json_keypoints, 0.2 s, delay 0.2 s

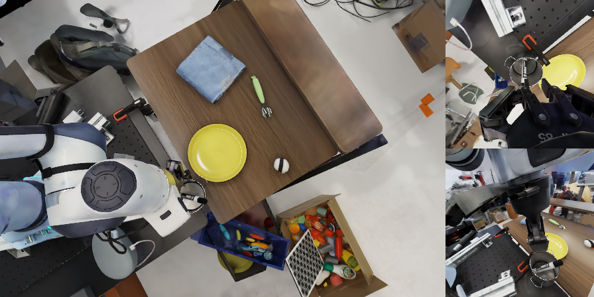R 329 -161 184, 9 -9 -99, 64 77 -1, 30. Camera 429 -213 906, 7 12 -99, 86 -52 0
{"arm": {"points": [318.5, -150.4, 303.0, 313.1, -180.1, 184.3, 344.9, -141.9, 183.7]}}

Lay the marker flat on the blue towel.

{"arm": {"points": [322.5, -170.1, 278.9, 317.4, -199.7, 160.1, 351.3, -163.2, 160.0]}}
